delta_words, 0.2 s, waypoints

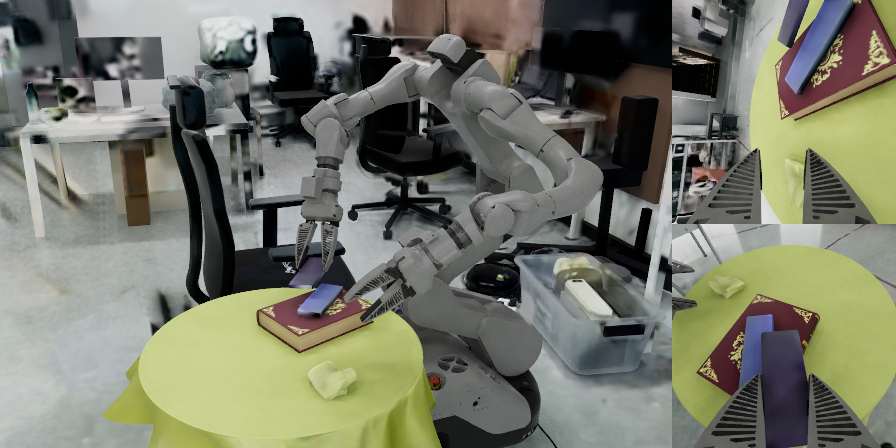R -57 642 1468, -15 84 -52, -92 8 39, 59. L 48 633 1228, -81 56 -16, 51 82 27, 58. Camera 748, 0 34 94, 100 0 0

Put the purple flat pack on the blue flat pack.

R right 24 down 1 near 53 cw 1 tipleft 4 close 11 L right 0 open 1
